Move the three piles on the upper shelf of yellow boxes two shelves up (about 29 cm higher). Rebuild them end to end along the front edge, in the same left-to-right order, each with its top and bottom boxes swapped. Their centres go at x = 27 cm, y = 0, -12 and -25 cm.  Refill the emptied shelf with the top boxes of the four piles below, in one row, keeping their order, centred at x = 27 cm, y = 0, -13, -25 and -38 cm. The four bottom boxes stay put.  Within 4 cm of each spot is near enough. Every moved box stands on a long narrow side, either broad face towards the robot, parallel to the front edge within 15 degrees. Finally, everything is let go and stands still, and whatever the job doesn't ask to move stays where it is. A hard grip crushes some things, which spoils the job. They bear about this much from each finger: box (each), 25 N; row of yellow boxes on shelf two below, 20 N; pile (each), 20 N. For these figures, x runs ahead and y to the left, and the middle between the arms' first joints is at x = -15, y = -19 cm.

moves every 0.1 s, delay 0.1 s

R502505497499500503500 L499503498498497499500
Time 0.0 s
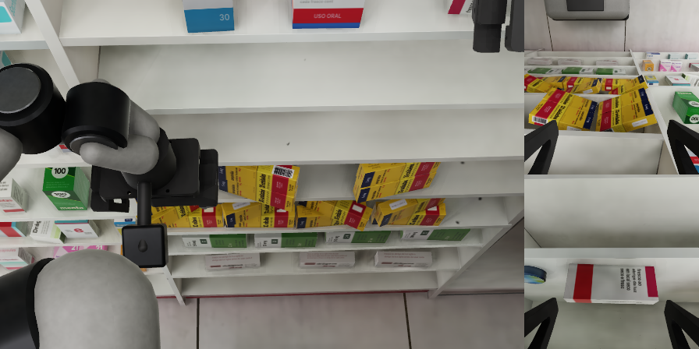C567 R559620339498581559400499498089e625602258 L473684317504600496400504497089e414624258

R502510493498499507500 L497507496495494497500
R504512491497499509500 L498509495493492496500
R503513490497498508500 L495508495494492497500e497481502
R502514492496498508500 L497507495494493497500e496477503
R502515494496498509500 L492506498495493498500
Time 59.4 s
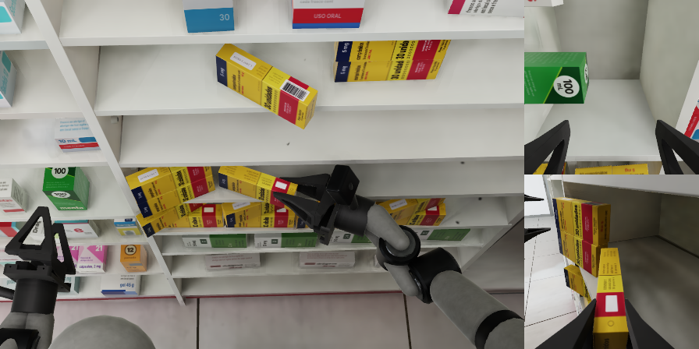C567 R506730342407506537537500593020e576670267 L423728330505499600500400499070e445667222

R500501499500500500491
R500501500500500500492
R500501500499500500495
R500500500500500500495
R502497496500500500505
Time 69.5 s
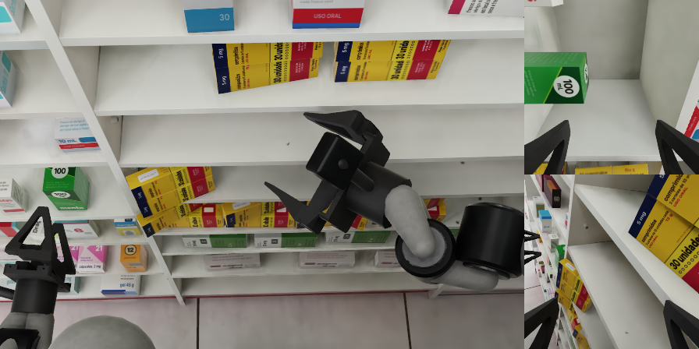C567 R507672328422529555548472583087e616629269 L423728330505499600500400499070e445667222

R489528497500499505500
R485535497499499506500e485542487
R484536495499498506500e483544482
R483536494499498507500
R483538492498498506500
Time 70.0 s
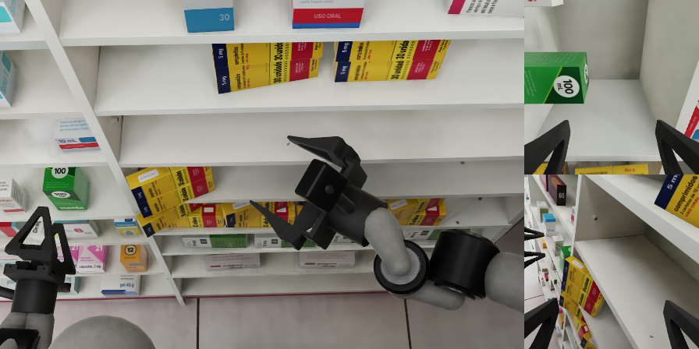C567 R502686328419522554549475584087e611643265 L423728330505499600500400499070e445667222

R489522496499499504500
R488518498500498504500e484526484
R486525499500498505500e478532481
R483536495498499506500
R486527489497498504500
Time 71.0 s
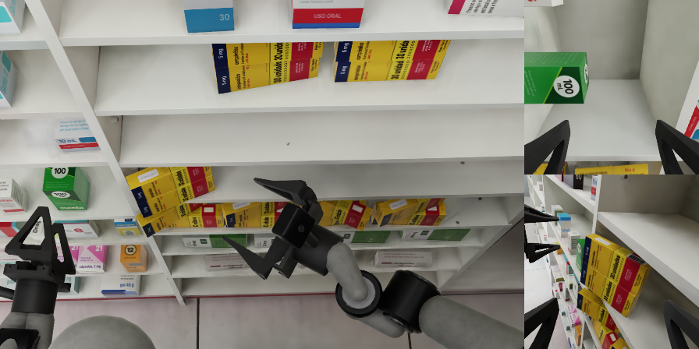C567 R492713327414511549547484587087e591665257 L423728330505499600500400499070e445667222

R488512501499499503500
R491509504500499502500
R493506503
R494506502
R494505502500500501500
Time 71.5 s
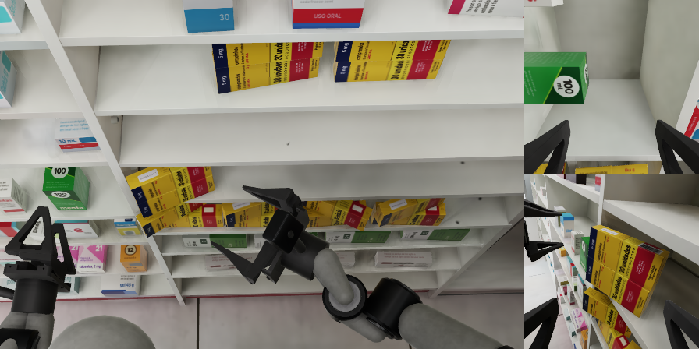C567 R488719327413509548547487587087e584670256 L423728330505499600500400499070e445667222

R494505502
R494505501500499502500
R495504501
R496503500
R497500499
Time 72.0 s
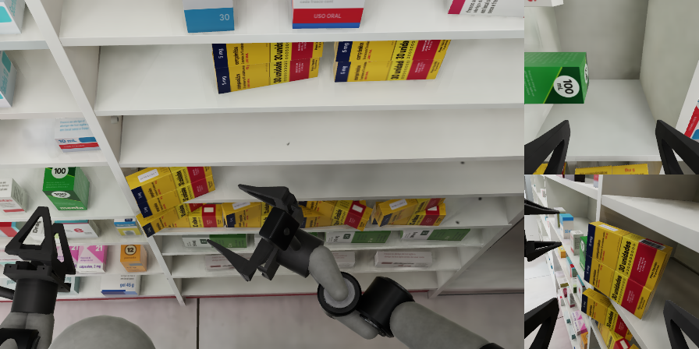C567 R487721329412507548547488588087e580671257 L423728330505499600500400499070e445667222

R498500499
hold
hold
R499500498
hold
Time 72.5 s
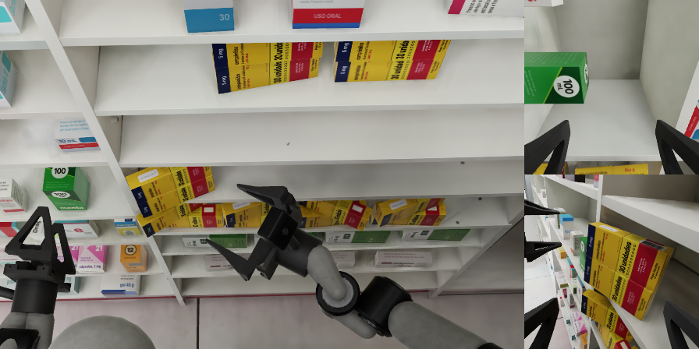C567 R486721329412507548547488588087e579671258 L423728330505499600500400499070e445667222

hold
R492500513
R485500526
R486499525
R485495529
R483499530
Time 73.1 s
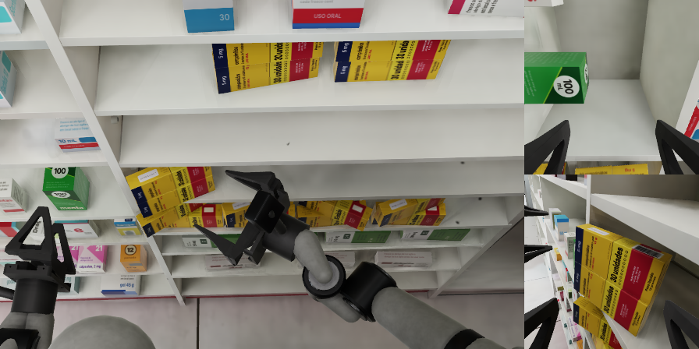C567 R481722336412507547546488588087e572672262 L423728330505499600500400499070e445667222

R488500522
R484494516
R481497513
R479502512
R476496513
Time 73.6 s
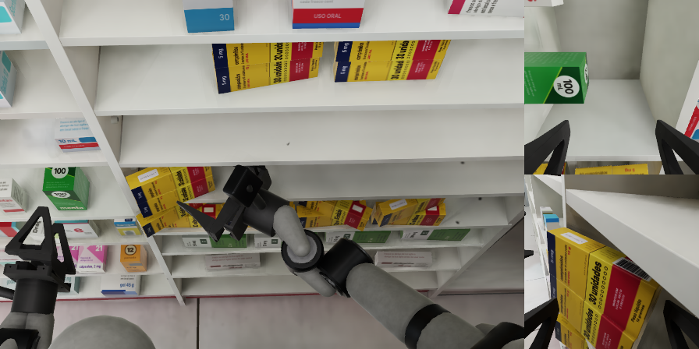C567 R474723344412508547546488588087e563672268 L423728330505499600500400499070e445667222

R486495510501500501495
R495496505501500501495
R501499502500500500491
R502503501499500499491
R502501501500500499491
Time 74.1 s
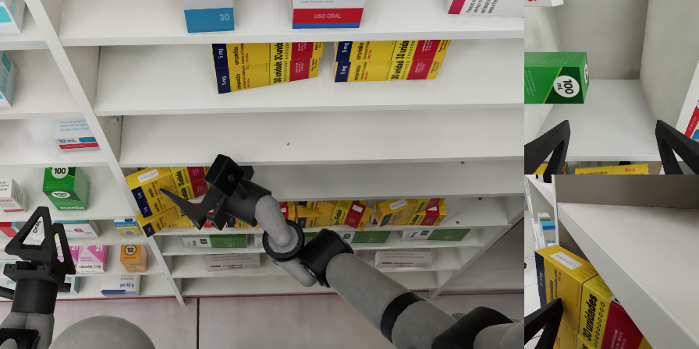C567 R469722347412506547547488588078e557671272 L423728330505499600500400499070e445667222

R504500501500500500491
R506500500500500500491
R506501499500500500491
R507501498500500499491e506504491
R506499497500500500491e506504490
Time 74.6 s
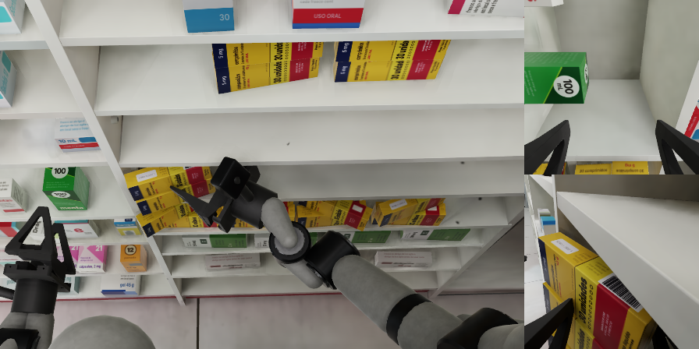C567 R471723347412507547546488588060e558671271 L423728330505499600500400499070e445667222

R507498496500500500491
R508503492499500500491
R508502493499500500491
R506501493499500500491
R505500493497501501491
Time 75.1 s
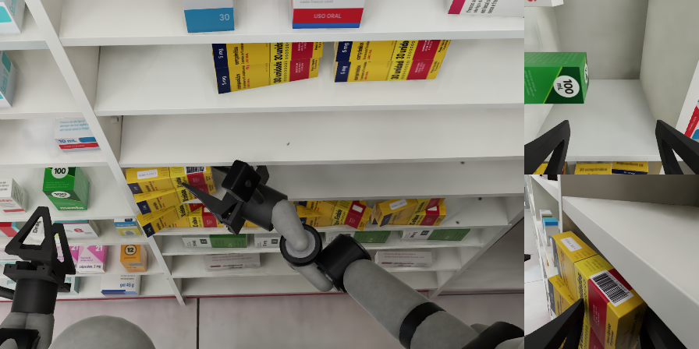C567 R474722345412506547546487588042e562672268 L423728330505499600500400499070e445667222

R505500493495501502491
R503501490494501503491
R503502490494500503492
R501501492496500502495
R500501494497500501494
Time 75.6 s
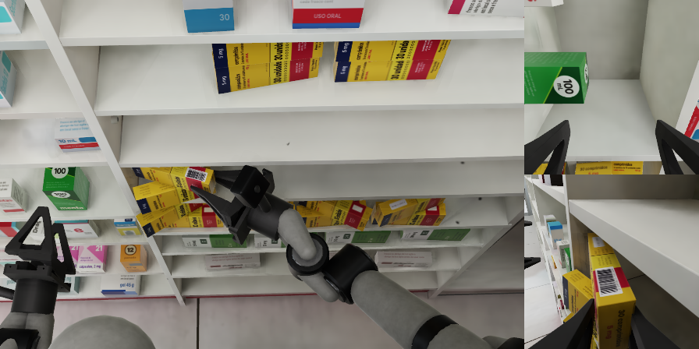C567 R477722342412506547547495588026e566673264 L423728330505499600500400499070e445667222

R498500493498500501495
R497500492497501502500
R498500492497501502500
R499500495498500501495
R500500498499500500495
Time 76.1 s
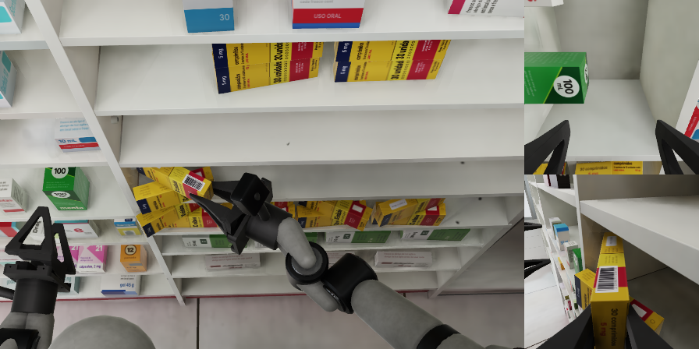C567 R476722338412506547547499588020e567673262 L423728330505499600500400499070e445667222

R500500500499501500491
R500500500500501500492
R500500500500501500493
R500500500499500500495
R500500500500500500505
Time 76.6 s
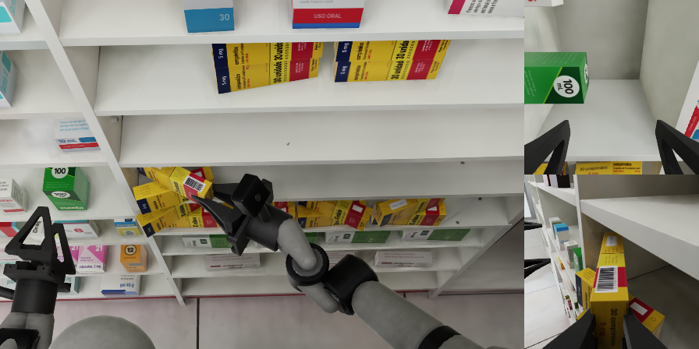C567 R476722338412506547547499588016e567673261 L423728330505499600500400499070e445667222

hold
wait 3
R502496496502500503500
R503492493504500507500
R507494483503500506500
R512501475501500503500
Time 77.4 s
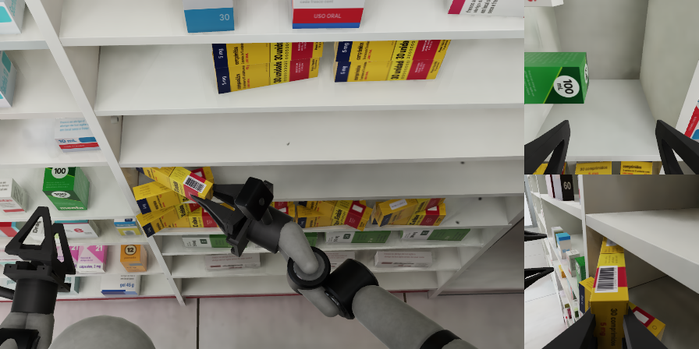C567 R477720336412500547547499588016e568674260 L423728330505499600500400499070e445667222

R515499467
R515495465
R511496477
R507486486499498499500
R503470490499497499500
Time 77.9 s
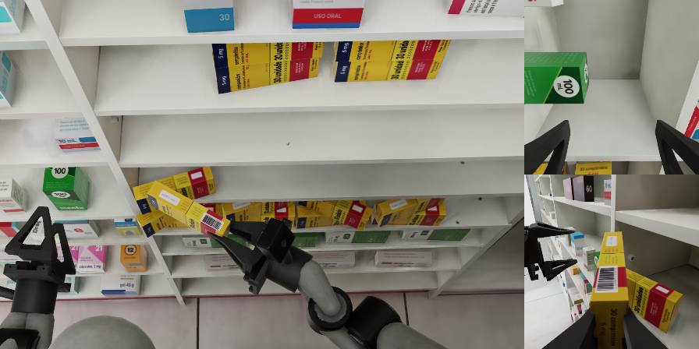C567 R483719322411499546546499589016e577673252 L423728330505499600500400499070e445667222

R499451497500496499500e530489492
R500451504500496498500e527488497
R498448503500495499500
R497451501499494498500
R497448503499494498500
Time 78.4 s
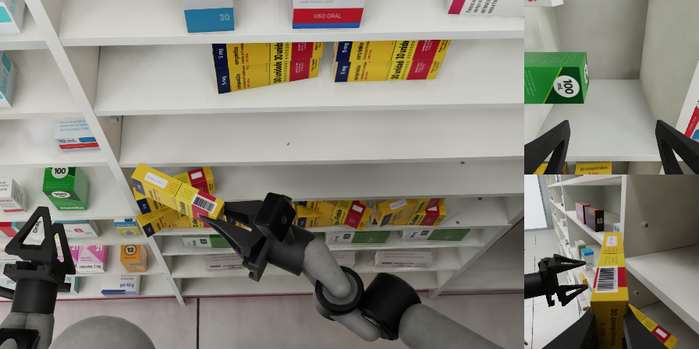C567 R482696322408501540540499592016e589668251 L423728330505499600500400499070e445667222

R497446504500495498500
R497447504500495498500e514488512
R497447503500495498500e511489513
R496449504500495499500
R496451507500495498500
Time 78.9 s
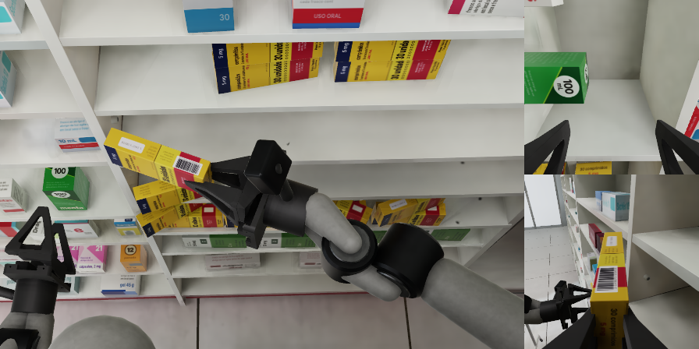C567 R480670323406505532532500595016e597662257 L423728330505499600500400499070e445667222

R497471504500496499500
R499487502
hold
hold
hold
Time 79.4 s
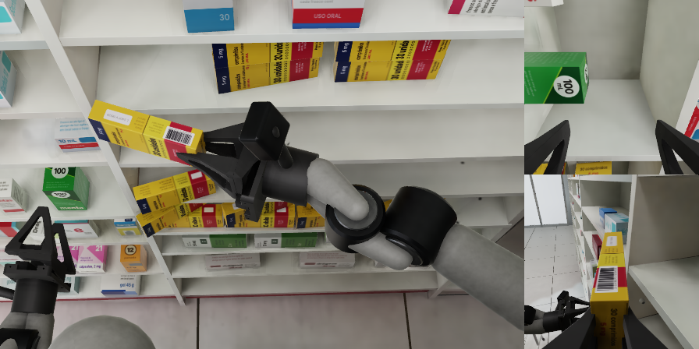C567 R479659325404506529529498596016e598659263 L423728330505499600500400499070e445667222

hold
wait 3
R497501512500506500500
R494502523499512500500
R496502519500510500500
R496501515500508500500
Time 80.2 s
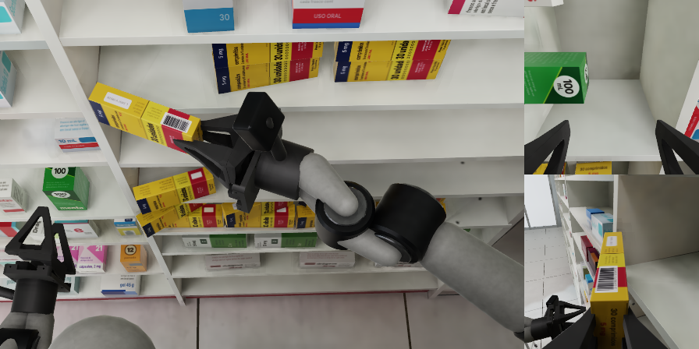C567 R478659330407505536536499593016e595661263 L423728330505499600500400499070e445667222

R496502517500509500500e490503508
R495502518499510500500e488503510
R497501512500506499500
R498498511501505500500
R499503510501505499500
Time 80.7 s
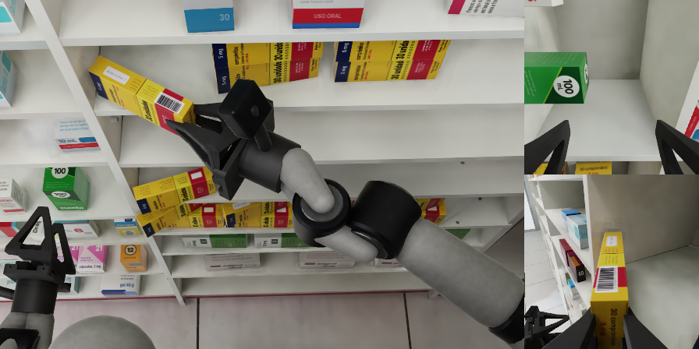C567 R476660336412505547547500588016e590664265 L423728330505499600500400499070e445667222

R499504510500505499500
R498503508500505499500
R498505506500503500500
R499508503
R500508501
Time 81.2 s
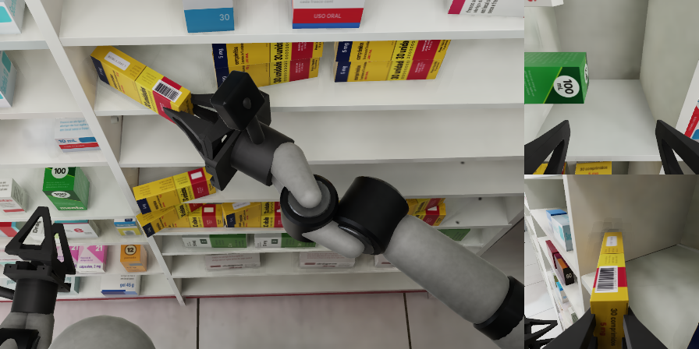C567 R475662339415506553553500585016e587665266 L423728330505499600500400499070e445667222

R500503501
R500502501
R500502501501501499525
R500502500501501499525
R501502501500501499517
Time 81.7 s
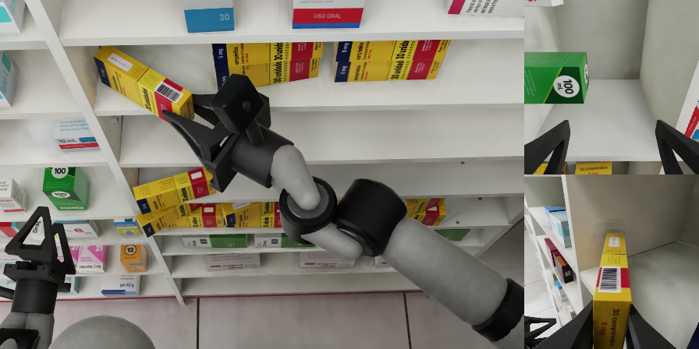C567 R475663340415506553553500585030e587665266 L423728330505499600500400499070e445667222

hold
hold
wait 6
R510499492
R521500483
R522510477
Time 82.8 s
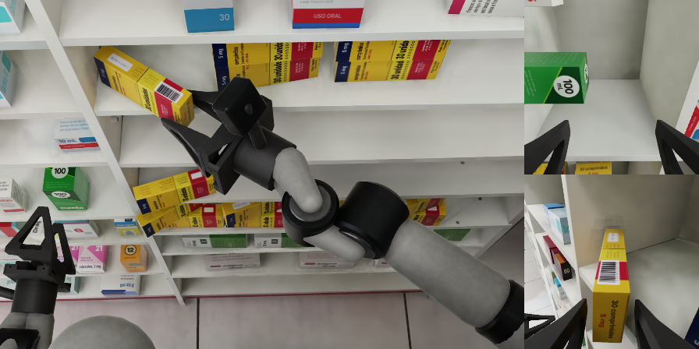C567 R477664338416507553554499584039e588665264 L423728330505499600500400499070e445667222

R517517477
R510528484501501498511
R505533489502500498511
R502535494501500499507
R503539495500501498509e492509484
